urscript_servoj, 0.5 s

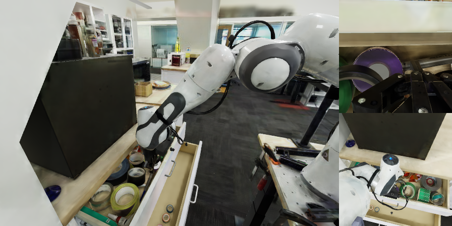R joints 8 68 -9 -80 24 141 -14, 654 15 -127, -10 11 -99, 3 99 11, 0. Camera 420 471 469, 27 -85 -45, -95 -32 3
servoj([0.1315, 1.1817, -0.1607, -1.3945, 0.4156, 2.4567, -0.2512])
rq_move(255)

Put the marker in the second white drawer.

servoj([0.1289, 1.1544, -0.1568, -1.4158, 0.4192, 2.4588, -0.2589])
